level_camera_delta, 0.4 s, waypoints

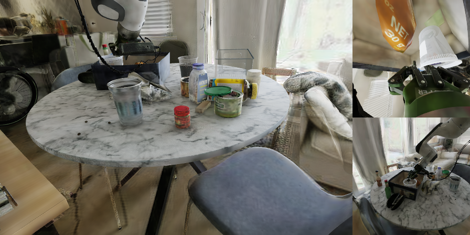R -266 145 938, -42 68 60, -85 -7 -52, 34. Camera 272, -3 46 89, 100 6 0

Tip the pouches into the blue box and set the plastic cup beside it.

R500501500500500500466
